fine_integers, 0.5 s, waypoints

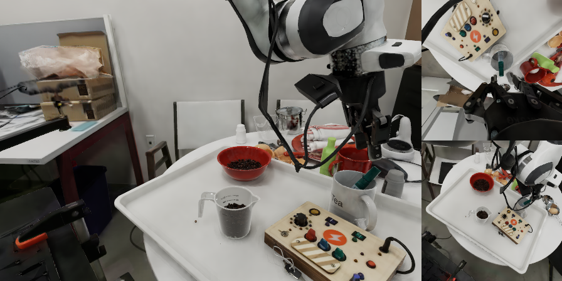R 692 -203 169, 19 -18 -97, 70 71 1, 48. Camera 166 -343 403, 59 71 -39, 75 -66 -7
69218,-20270,16947,10985,26741,-1393,4794

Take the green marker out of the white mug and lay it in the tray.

69865,-21249,11710,11301,26710,-1541,4879
